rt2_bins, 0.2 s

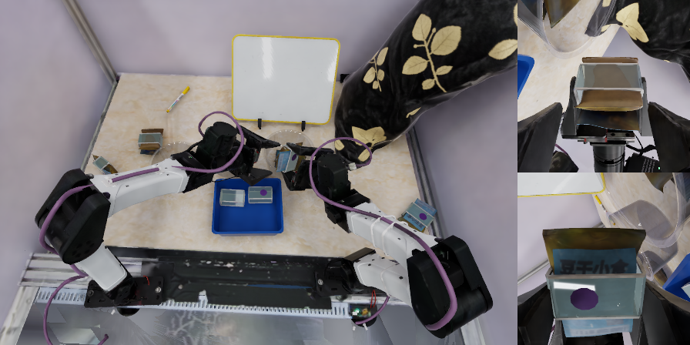R 316 -151 152, 85 30 -43, -51 24 -83, 74. L 306 -96 171, 48 -70 -53, 51 -27 82, 83. Camera -123 -47 864, 49 -2 -87, -5 -100 0

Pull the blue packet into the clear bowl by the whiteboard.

0 128 128 128 128 128 128 156 128 128 128 128 128 128 11
